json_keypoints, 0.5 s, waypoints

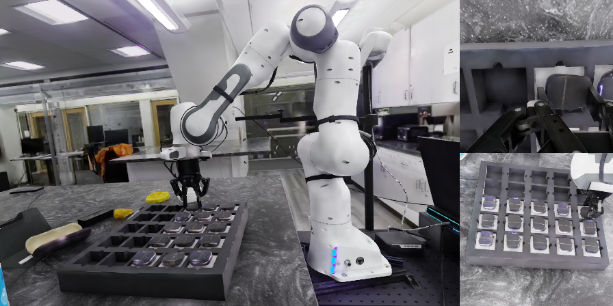R 436 -95 69, 0 0 -100, -99 11 0, 45. Camera 197 733 349, 11 -99 -13, -99 -10 -8
{"arm": {"points": [435.9, -94.5, 188.6, 468.1, -98.4, 68.6, 403.9, -91.3, 68.6]}}

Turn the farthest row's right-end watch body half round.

{"arm": {"points": [440.0, -98.1, 223.5, 461.8, -113.4, 103.6, 419.1, -82.9, 103.4]}}
